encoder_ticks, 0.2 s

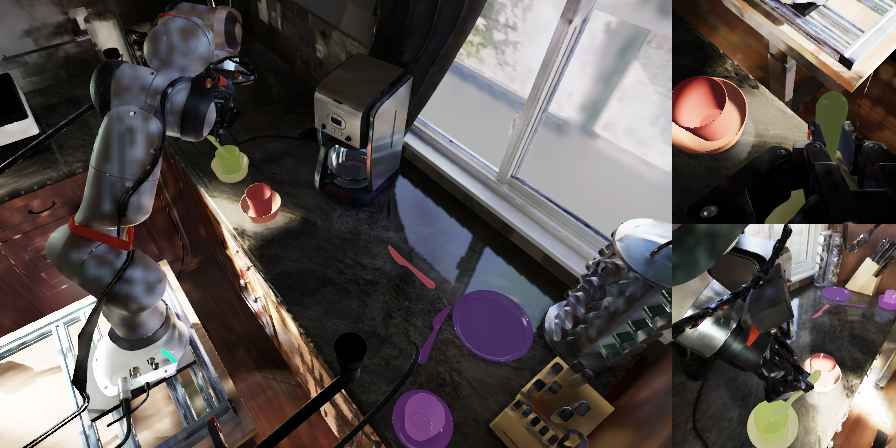R joints 25 37 29 -73 -11 62 10, 357 363 196, -50 -50 -70, -71 71 0, 19. Camera 107 -614 915, 37 54 -76, 82 -57 0
2335,2469,2378,1216,1920,2752,2157,19

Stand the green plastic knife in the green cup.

2343,2514,2377,1231,1919,2788,2153,0
